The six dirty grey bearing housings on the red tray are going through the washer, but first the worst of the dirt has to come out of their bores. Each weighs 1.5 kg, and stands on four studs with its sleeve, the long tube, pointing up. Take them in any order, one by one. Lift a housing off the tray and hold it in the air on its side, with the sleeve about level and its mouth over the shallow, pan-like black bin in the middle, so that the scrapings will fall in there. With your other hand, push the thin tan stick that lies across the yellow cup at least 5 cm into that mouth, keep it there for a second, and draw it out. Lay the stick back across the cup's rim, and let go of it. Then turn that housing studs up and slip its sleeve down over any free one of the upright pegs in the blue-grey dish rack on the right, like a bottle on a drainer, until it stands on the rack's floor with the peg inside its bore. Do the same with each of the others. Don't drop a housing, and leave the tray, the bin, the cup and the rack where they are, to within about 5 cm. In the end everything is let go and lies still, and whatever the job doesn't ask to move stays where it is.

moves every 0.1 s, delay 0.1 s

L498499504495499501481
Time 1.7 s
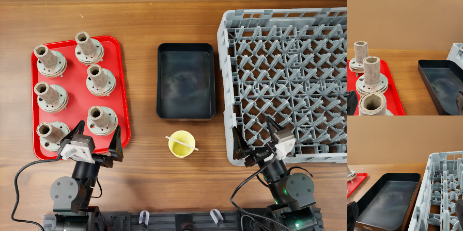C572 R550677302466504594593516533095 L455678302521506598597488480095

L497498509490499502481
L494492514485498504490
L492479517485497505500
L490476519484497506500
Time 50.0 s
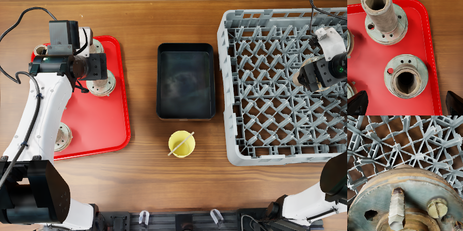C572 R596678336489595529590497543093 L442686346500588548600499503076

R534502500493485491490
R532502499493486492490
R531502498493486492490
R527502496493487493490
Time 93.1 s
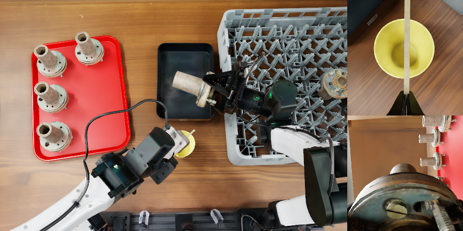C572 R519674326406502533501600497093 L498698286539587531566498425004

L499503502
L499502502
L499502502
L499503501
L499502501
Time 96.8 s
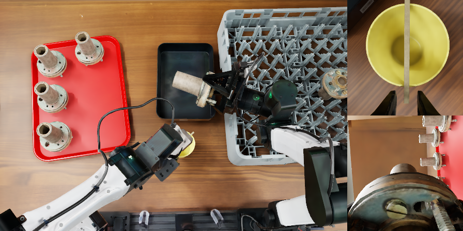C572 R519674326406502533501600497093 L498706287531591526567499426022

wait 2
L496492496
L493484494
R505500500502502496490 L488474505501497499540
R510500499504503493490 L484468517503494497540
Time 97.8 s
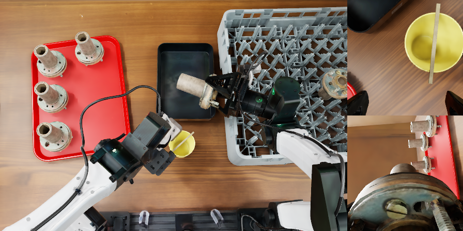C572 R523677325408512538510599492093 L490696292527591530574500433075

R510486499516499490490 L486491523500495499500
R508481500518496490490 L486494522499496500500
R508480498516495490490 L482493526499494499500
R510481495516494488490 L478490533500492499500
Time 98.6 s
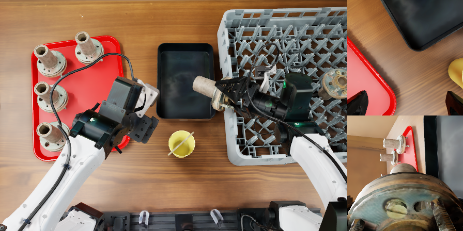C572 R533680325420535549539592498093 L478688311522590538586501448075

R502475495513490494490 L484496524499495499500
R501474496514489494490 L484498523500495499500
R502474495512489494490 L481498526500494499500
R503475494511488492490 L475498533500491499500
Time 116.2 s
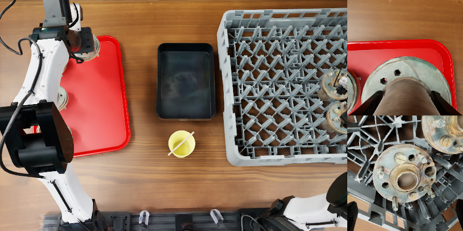C572 R622684310510599512574485566096 L432696372497586551599497511046

R503494502
R502498501
hold
hold
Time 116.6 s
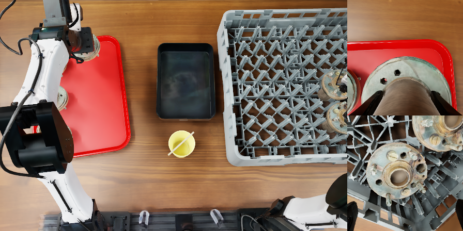C572 R623682311512598514573481565096 L432696372497586551599497511046

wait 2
R490499501502503503500 L508497496500501495490
R481498502505507506500 L516493492500501490490
R467496504509512511500 L528488486501502482490
R455498504511515516500 L538484480501503476490
R448502504511516521500 L546484474500505472490
R447504504510516524500 L550491469497506469490
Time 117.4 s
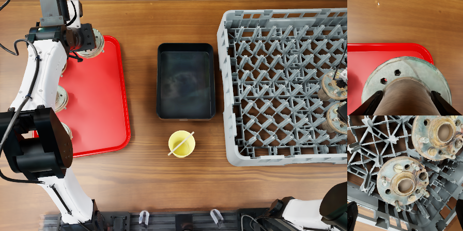C572 R616677312509597524580478557096 L437689371508583556598484510046

R446504504509516526500 L553500468495507468490
R445504504509515528500 L555507467493508467490
R445503504508514529500 L557509467493508466490
R445502504507514530500 L558507467493509465490
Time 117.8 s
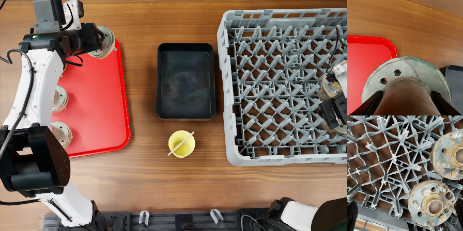C572 R602675314495593536590488543096 L447681366528576559592461507046

R444502504505512531500 L561504466494510463490
R444502503503511532500 L565501465494511462490
R444502502502510533500 L568501462492514462490
R445502502501509533500 L569502459489517462490
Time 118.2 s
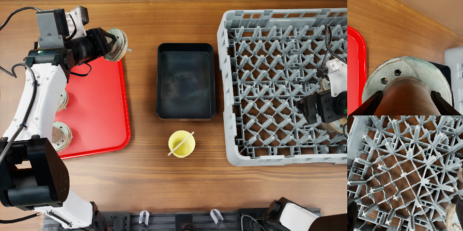C572 R588673317478586546594506533096 L458678361546564561579439504046

R445502500499508534500 L568504458488519462490
R445502499498507534500 L567506457487520462490
R446503499496506535500 L565507454486520462490
R446503498494504535500 L564508451484521463490
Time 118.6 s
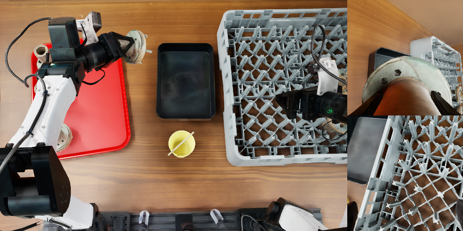C572 R574671319460574554592529528096 L472675357565548559561420497046

R449504496492503536500 L563509448483523463490
R451505495491502535500 L562510447482524464490
R454506494489501535500 L559512446480524465490
R455506492488499535500 L556517445477525467490
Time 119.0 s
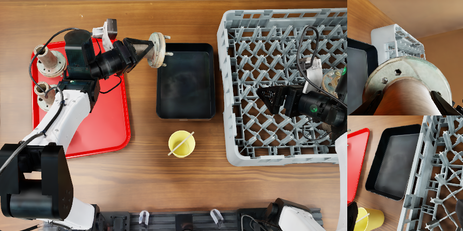C572 R560670322443559556581552527096 L487670352582522552534407487046

R457507491486498535500 L548526450474523473490
R457507490484496534500 L539540458470521480490
R457508489482495533500 L525557473467515489490
R458510489480493533500 L512566487467508496490
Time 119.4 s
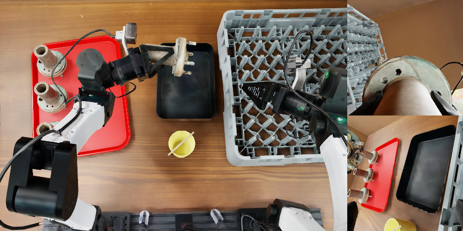C572 R549669323427541555563573528096 L502658339595495531502403477046

R459514488477492532500 L505565496472502500490
R459518488473491531500 L501557501478498501490
R459522488470489529500 L500552501482498502490
R461524488468489527500 L500552501482498502490
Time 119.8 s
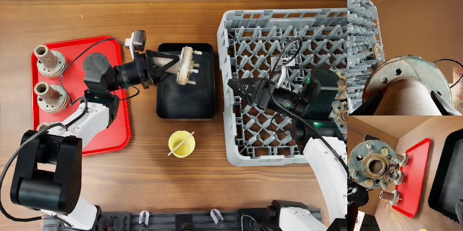C572 R537666325414521547538587531096 L504662336596495526498401489046

R473524488470491520500 L500549501484498502490
R477525488470492516500 L500538501488498502490
R479522490475492513500 L501522501493499501490
R478523491476492512500 L501505500
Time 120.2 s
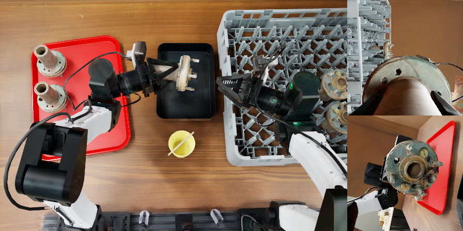C572 R528667325408509538518596522096 L503674337596501529500400503046

R481524491476493510500 L501497498
R486524491479495507500 L502497496502503500490
R489522492481495505500 L502497496502503500490
R490522493484495505500 L501497496502503500490
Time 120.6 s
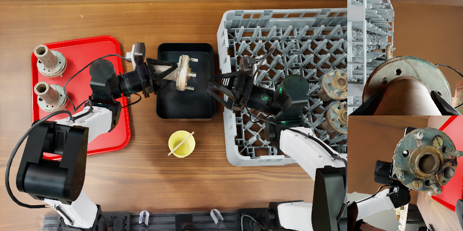C572 R522668324405503532508599513096 L503675338595502531500400505046

R489521493485495504500 L501497497
R489522493485495504500 L501497497
R489520493486495504500 L501497499
R491520494487496503500 L501497500
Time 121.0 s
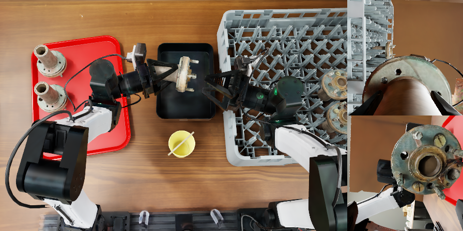C572 R520668324404500528502599510096 L503675337596502529500400505046

R494520494487497501500 L500497501
R496519494489498500500 L500497501
R497518494491498500500 L500498501
R498518494491498500500 L500498501
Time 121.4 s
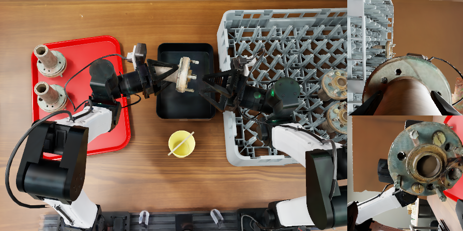C572 R518669324404499527500600506096 L503675337596502529500400505046

R498518494491498500500 L500498501
R498515494493498500500 L500498501
R499509496496499500500 L500498501
R499504498 L500498501
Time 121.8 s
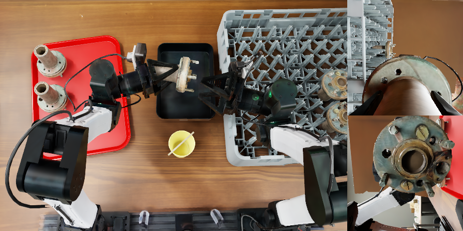C572 R518672323403500526500600499096 L503675337596501529500400504046

L500498501
L500498501
L500498501
L500498501
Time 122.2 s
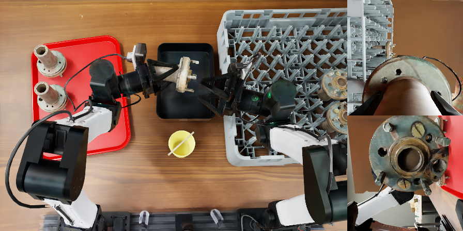C572 R518673323403501526500600498096 L503675337596501529500400504046

L500498501
R497501499 L504498499500501500490
R494503498 L509498496
R491502499 L514498493500503500490
R491502500 L518498491500504500490
R492500502 L519498489500505500490
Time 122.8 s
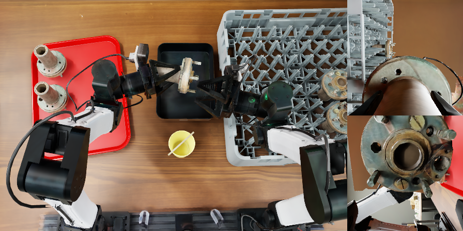C572 R515674321403501523500600498096 L506675336596501527500400504046

R494500504 L518498490500505500490
R499500506500504500500 L516498491500504500490
R503499508500505500500 L514498491500504500490
R507499510500505500500 L513498492500504500490
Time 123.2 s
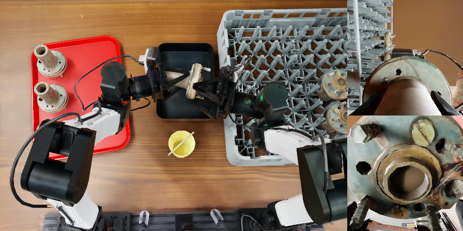C572 R513674321403501523500600498096 L511675332598501522501400504046

R510499511500506500500 L512498492500504500490
R509499509500505500500 L508498495
R510499510500505500500 L508498495
R511499510500505500500 L507498494500503500490
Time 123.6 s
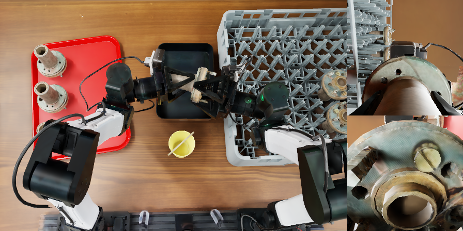C572 R514674321403501524500600498096 L514675330598501518501400504046

R511499510500505500500 L508498494500503500490
R512499510500505500500 L509498493500503500490
R512499511501505500500 L509498492500504500490
R512499510501505500500 L508498493500504500490
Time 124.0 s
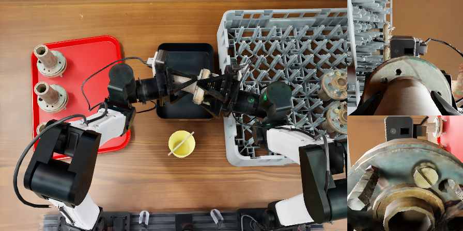C572 R516674323404501527500600497096 L516675328599501516501400504046

R509498508501504500500 L506498495
R506498507501504500500 L504498497
R505498506501503500500 L503498498
R505498506501503500500 L503498498
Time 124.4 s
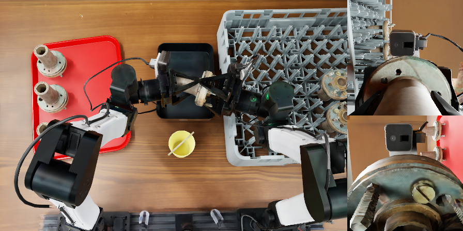C572 R517674324404501529500600497096 L517675327599501515501400504046

R505498505501503500500 L502498498
R504498505 L502498498
R503498504 L501498499
R502498503
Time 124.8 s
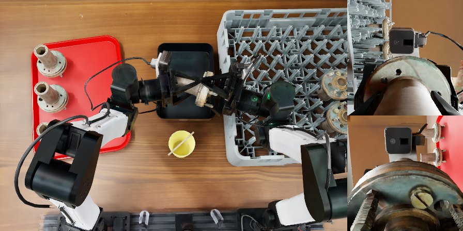C572 R518674325405501530500600497096 L518675327599501514501400504046

R501498502
R500498501
R500498501
R500498500
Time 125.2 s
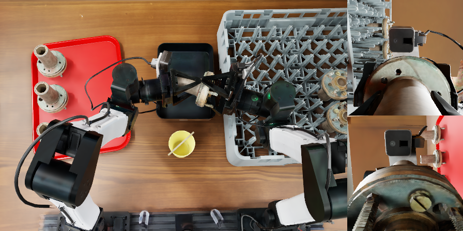C572 R518674325405501531500600497096 L518675327599501513501400504046

R500498500
R500498500
R500498500
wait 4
R500498500501500500460
R500498500501500500460
R500499500500500500460
R500499500500500500460
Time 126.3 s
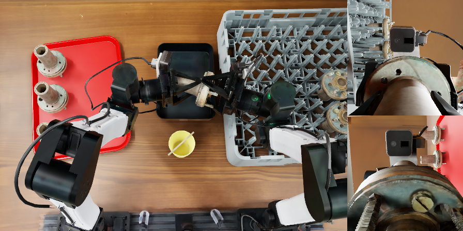C572 R518674325405501531500600498093 L518675327599502513501400504046

R500499500500500500460
R500496500 L500503500500499500523
R500494500 L500506500500499500523
R500494500 L500506500500499500520
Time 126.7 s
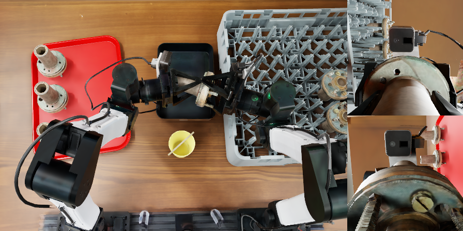C572 R519675325405502532500600496093 L518674327599501513501400503057

R499490500503499500490 L499510500
R499491500503499500490 L499511500497499501500
R499491500503499500490 L499511500497499501500
R499491500504499500490 L499511500497499501500
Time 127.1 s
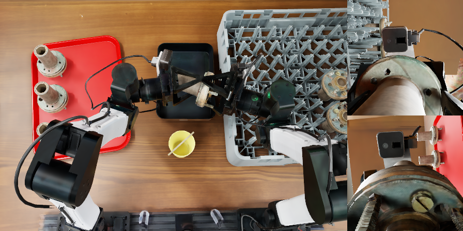C572 R519675325405503532501600494093 L518673327599500513500400501066

R499491500504499500490 L499511500497499501500
R499491500504499501490 L499511500497499501500
R499492501503499501490 L499511500497499501500
R499493500 L499512500497499501500
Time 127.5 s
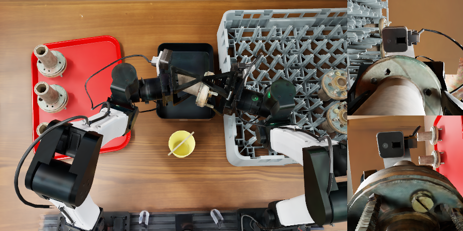C572 R519675325405502532501600495093 L518673327599500513500400500066

R499494500 L499512500496499501500
R499494500 L499513500496499501500
R500495500 L499513499496499502500
R500496500 L499513499495500502500
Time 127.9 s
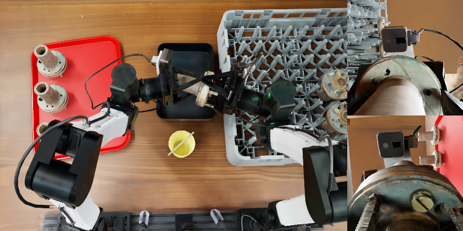C572 R519674325405502532501600496093 L518672327599499513499400499066

R500496500 L499513499496500502500
R500496500 L499512499496500501500
R500496501 L500512498496500501500
R500496501 L500512498496500501500
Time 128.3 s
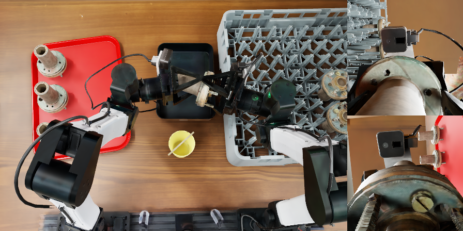C572 R519674325405502531501600495093 L518672327599499513499400499067

R500496501 L500512499496500501500
R500497501 L499511499496500501500
R500497501 L499511499496500501500
R500497501 L500511499496500502500
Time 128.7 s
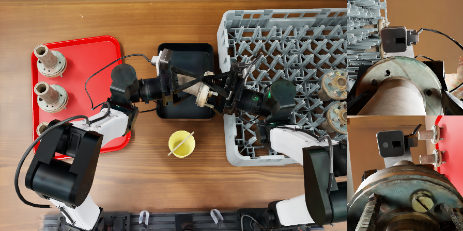C572 R519674325405502531500600495093 L518672327599499513499400499068

R500497501 L500509499496500501500
R500497501 L500506500
R500497501 L500505500
R500497501 L500502500
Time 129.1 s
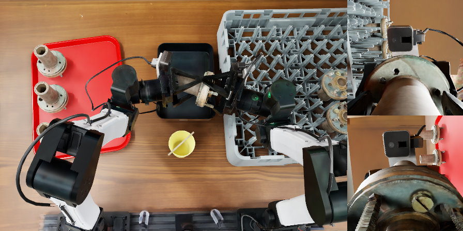C572 R519674325405502531500600495093 L518675327599500513500400502068

R500497501
R500497501
R500497501
R500497501 L493499501500500500524
R500498501 L485499502500500500524
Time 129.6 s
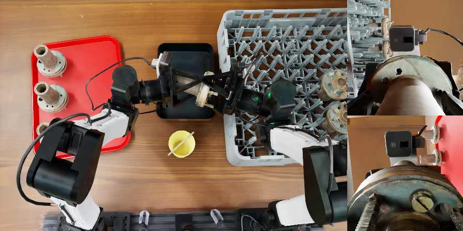C572 R519674325405502531500600495093 L518675326599500513500400502074

R500498501 L478499499500499500512
R500498501 L472498498
L470495489502497500500
L469488482504495499500
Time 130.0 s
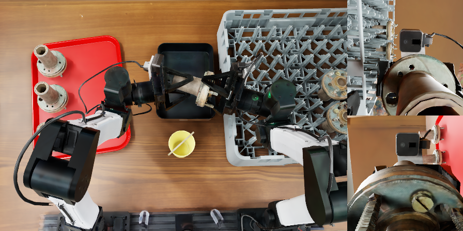C572 R519674325405502531500600496093 L511679327599502516501400507091

L470484477507494501500
L472485477509494503500
L478490476514496509500
L484494475519498515500
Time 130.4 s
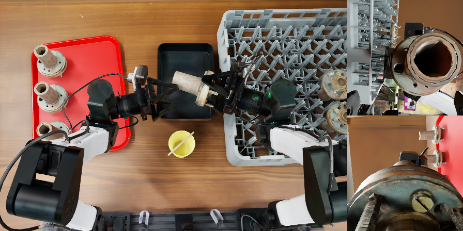C572 R519674325405501531500600496093 L502679320597506523503401510091

L488494476526499519500
L488492479532499521500
L489496481533499522500
L491500481532499522500
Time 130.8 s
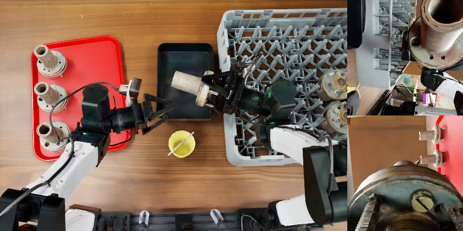C572 R519674325405501531500600496093 L498681310595522524522403503091

L494503483530501523500
L497505484527504523500
L498505489526507523500
L499502492525509523500
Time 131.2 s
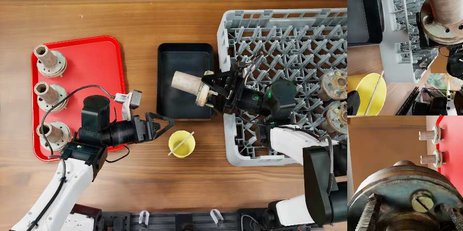C572 R519674325405501531500600496093 L496685302588538527543411485091

L500497495525510523500
L502490499527511522500
L502488501527512521460
L502491500525512521460
